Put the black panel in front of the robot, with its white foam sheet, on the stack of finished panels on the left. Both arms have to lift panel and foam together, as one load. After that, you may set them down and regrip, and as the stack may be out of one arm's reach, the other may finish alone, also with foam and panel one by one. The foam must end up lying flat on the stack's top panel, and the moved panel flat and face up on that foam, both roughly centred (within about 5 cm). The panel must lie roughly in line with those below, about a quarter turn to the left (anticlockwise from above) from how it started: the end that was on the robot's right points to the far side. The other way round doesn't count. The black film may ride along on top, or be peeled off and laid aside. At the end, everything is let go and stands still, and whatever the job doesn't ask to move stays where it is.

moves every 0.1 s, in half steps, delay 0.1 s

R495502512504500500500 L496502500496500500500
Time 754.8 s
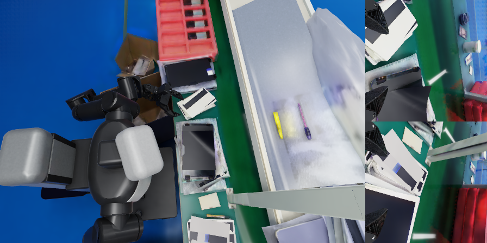C569 R520762183570559539547502412093e408741207 L507761377580558486481503402092e377723358

R491504522508502500500 L492504500492498500500
R480508547516502503500 L484510501484494501500e484476501
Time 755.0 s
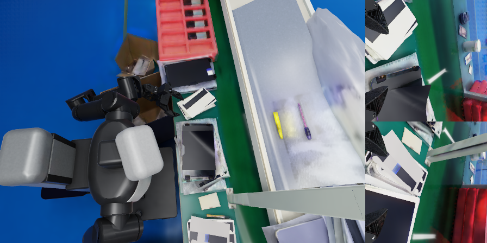C569 R519762185571559540547504412093e408741209 L506761377580558485481500402092e376722358

R471512565524504503500e460482530 L478514499478494501500e480466503
R464516584530504506494e448474539 L468522504474492503492
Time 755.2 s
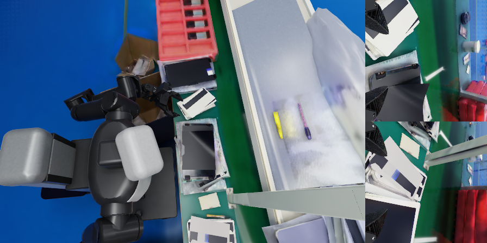C569 R517762192571555544546511412093e404740212 L505762376581556481483492402092e375720357

R453524594533504512494 L466524502468492504492
R452524608537502512490 L466526502464490504488e488476503
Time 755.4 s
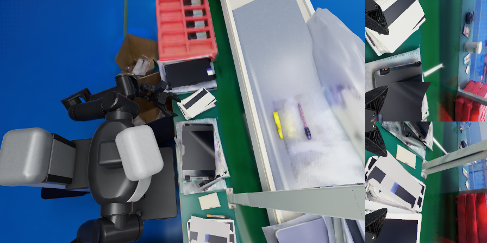C569 R512765201570552549544523413090e399736216 L501764375581554477485480403088e374718356

R450526614541502512493e418414500 L466526504462490506492e485468517
R444530615541502518491e428416494 L460534504459492510490
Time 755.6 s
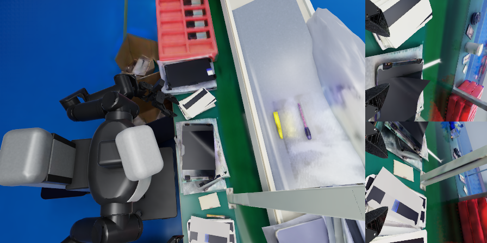C569 R509766213569546556542537417084e392730217 L498766375581551472489466407082e373717357

R444534615541500522494 L464532502459492510493
R454528612539498520493 L472530505463492510491e498482534
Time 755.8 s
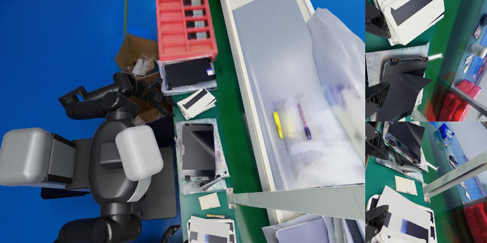C569 R503769224566543562538552423080e387724217 L494769374580550466493452413077e372715359

R462526606537498518495e480470501 L476528503465494510494e500476546
R467528602537498520493e488480493 L476536501465496512492
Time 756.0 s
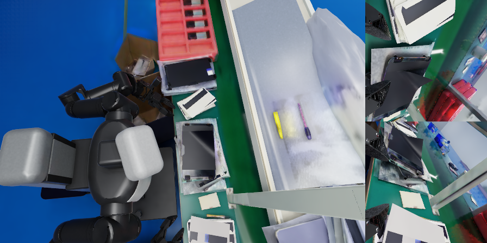C569 R500772234564538567535563431077e385721218 L492771375579547462496441419072e372714362

R467532604537496522495 L478536499463496514494
R470536611537494524493 L484538499461496514491
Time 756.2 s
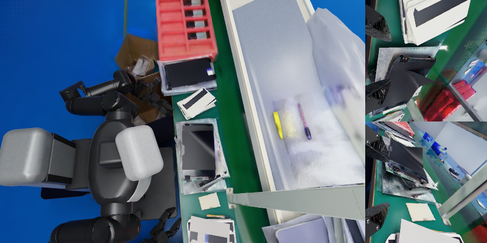C569 R496775245560534573530574440073e385721218 L490775374578546457500431428069e374714366

R474536617539494526494 L486540499461496516494e523506553
R478534621541494526492e521526485 L486544499461496518491e529506558
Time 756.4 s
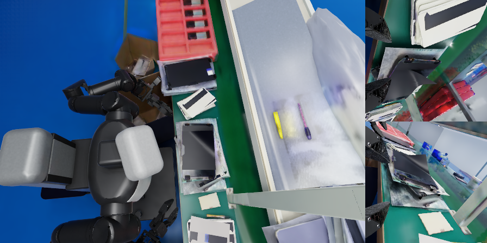C569 R493779256555529578524584451070e386723218 L489778374576542452505421439064e376715371

R478536619541492528494e527530477 L484550499461498520493
R472540613536490530493 L486548499463498520491
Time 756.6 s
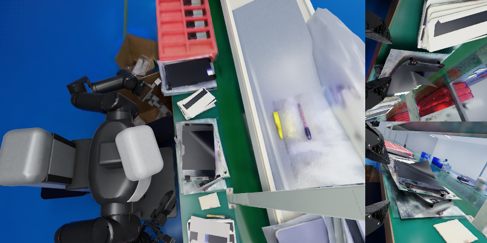C569 R491783268551523583516592465066e388726218 L487783374574541446511414450059e379716376

R478536609532490530495 L490542499465500520494
R485530593527490525494e538540496 L490536499469500518493
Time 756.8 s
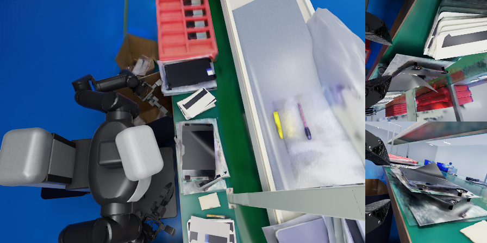C569 R488787279546519587506597476062e392730218 L486787373571539441518409462055e383718380

R490524580523492521500e537534484 L492532500473500515495
R489520554515494515500 L494526498481500511500
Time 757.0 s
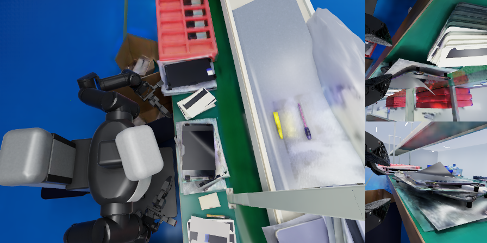C569 R487789287542515590499599484060e395733218 L485790373569536438523407471052e386719384

R492512540511496511500 L498518498489500509500
R499506518506498504500e513508485 L500508498496500504500
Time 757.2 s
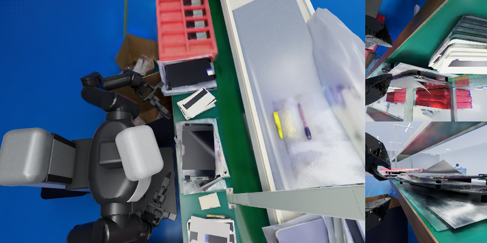C569 R486791291540513591495599488059e397735217 L484792373568536436526407475051e388720386

R502502508e509502482
hold
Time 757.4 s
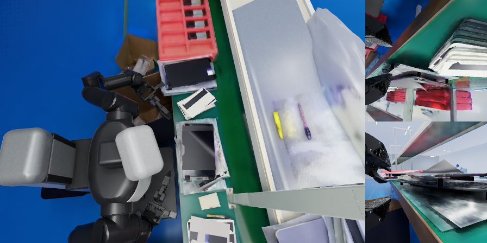C569 R486791291540512591495599489059e398736216 L484792373568536436526407475051e389720386

hold
hold
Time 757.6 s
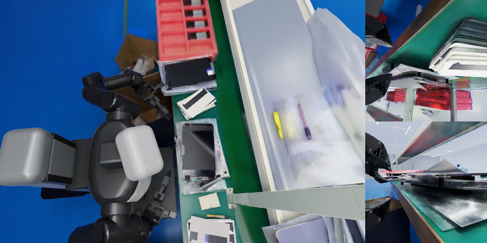C569 R486791292540512591495599489059e398736215 L484792373568536436526407475051e389720386

hold
L510502493
L519502483
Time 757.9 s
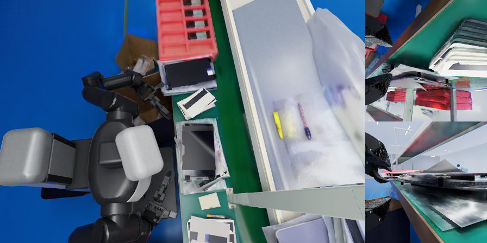C569 R486791292540512591495599489059e398736215 L485793373568536436526407475051e389721386

L530500471
L534498466
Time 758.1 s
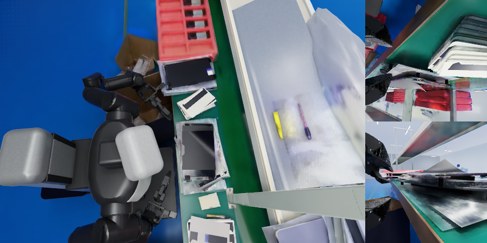C569 R486791292540512591495599489059e398736215 L488793371568537437526407475051e390722385

L538496462
L538496460
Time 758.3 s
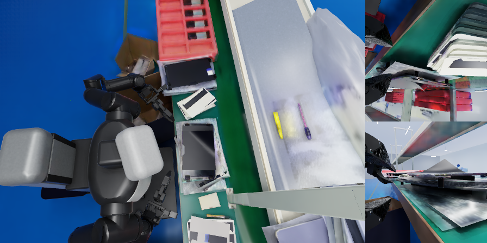C569 R486791292540512591495599489059e398736215 L491793367568537437526407475051e390725384

L532496468
L525496475
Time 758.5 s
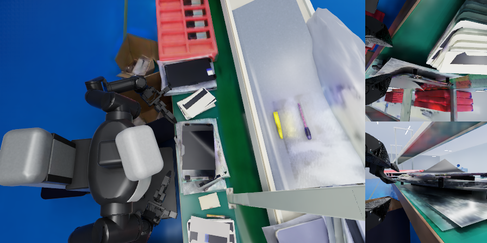C569 R486791292540512591495599489059e398736215 L495793364568536436526407475051e391726383

L515498487492500494483
L506496492485500487483
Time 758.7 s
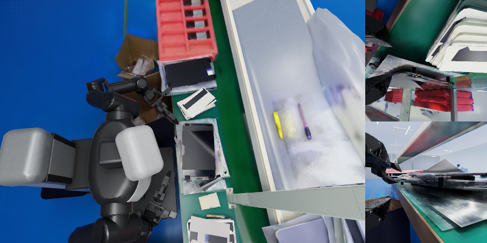C569 R486791292540512591495599489059e398736215 L497792362569533435524406477047e392728382

L500502498483500483471
L500500500481500481479
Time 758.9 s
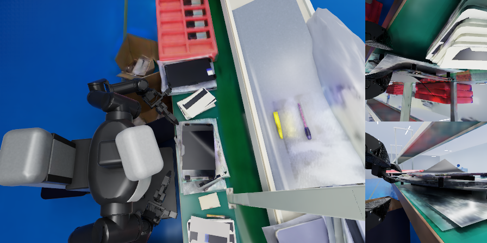C569 R486791292540512591495599489059e398736215 L497792362571525434518403483032e394729383

L500502498485500487468
L500504500490500491477
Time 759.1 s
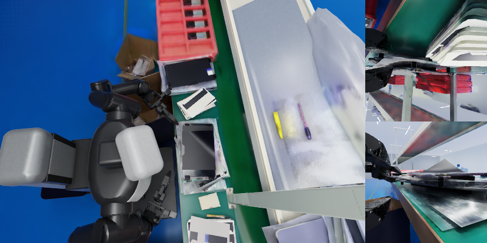C569 R486791292540512591495599489059e398736215 L496792362572517432513401489014e396730383

L496500492496498494487
L491502485498494498492
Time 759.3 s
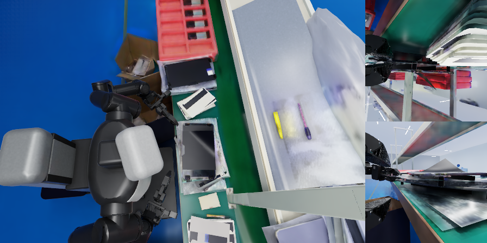C569 R486791292540512591495599489059e398736215 L497792362573514433510401491009e395731382

L479500471500488500492
L472500460500482502492
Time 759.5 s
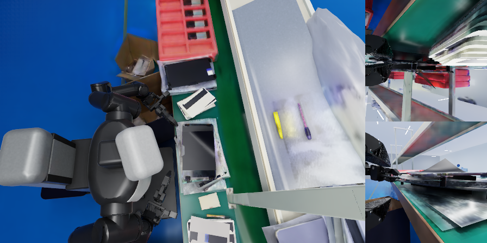C569 R486791292540512591495599489059e398736215 L495792360575514436510401491009e392730378

L461500448498476502492
L457500442500472500492
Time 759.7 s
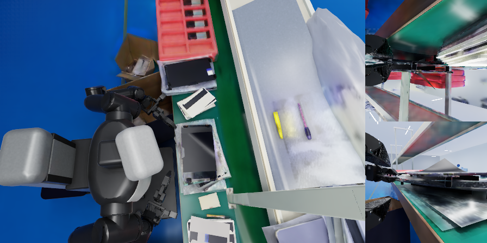C569 R486791292540512591495599489059e398736215 L492792355580514442511401492009e386729370

L452500431500468500492
L448498425498466502492e434440390
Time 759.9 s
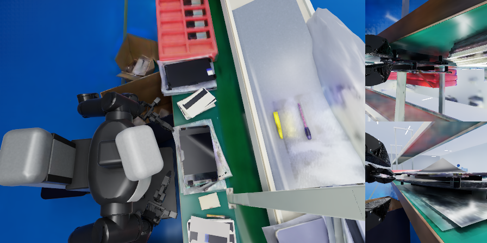C569 R486791292540512591495599489059e398736215 L488792349586514451511401492009e379726358

L448498423496464502492e443430397
L444500421496466502492
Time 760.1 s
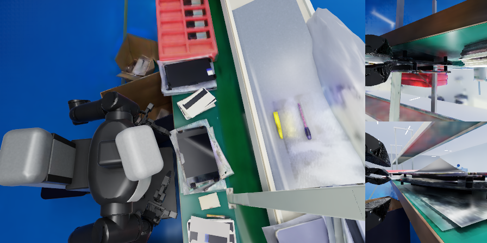C569 R486791292540512591495599489059e398736215 L483792343592514463512401494009e373719348

L450498423496468502492
L452498427496470502492e473438483
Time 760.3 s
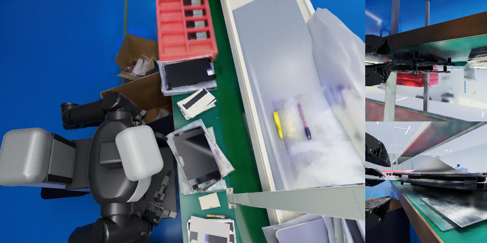C569 R486791292540512591495599489059e398736215 L478792336596514475513401495009e370713342

L457498434496476502492e482458491
L461500438496480502492
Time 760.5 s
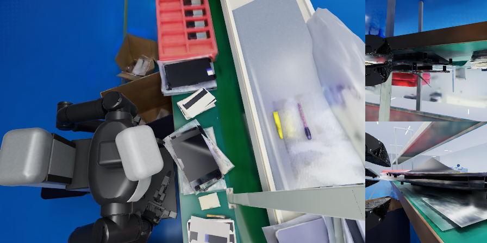C569 R486791292540512591495599489059e398736215 L474792330598514484513401497009e368708340

L474500459498486500492
L483500471498490500492e498494502
